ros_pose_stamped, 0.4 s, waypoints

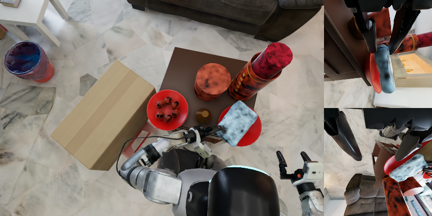R 172 -277 882, 88 18 -43, -19 98 1, 78. L 221 -27 824, 46 -84 -29, 17 -24 96, 27. Camera 55 148 1609, 26 6 -96, 20 -98 -1
right_pose: {position: {x: 0.1719, y: -0.2765, z: 0.8822}, orientation: {x: -0.080, y: 0.843, z: 0.054, w: 0.529}}
right_gripper: {position: 0.0777}
left_pose: {position: {x: 0.2213, y: -0.0270, z: 0.8238}, orientation: {x: 0.774, y: 0.212, z: 0.140, w: 0.580}}
left_gripper: {position: 0.0274}

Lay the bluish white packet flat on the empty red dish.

right_pose: {position: {x: 0.1720, y: -0.2764, z: 0.8823}, orientation: {x: -0.081, y: 0.843, z: 0.054, w: 0.529}}
right_gripper: {position: 0.0780}
left_pose: {position: {x: 0.2227, y: -0.0358, z: 0.8259}, orientation: {x: 0.768, y: 0.198, z: 0.146, w: 0.591}}
left_gripper: {position: 0.0000}
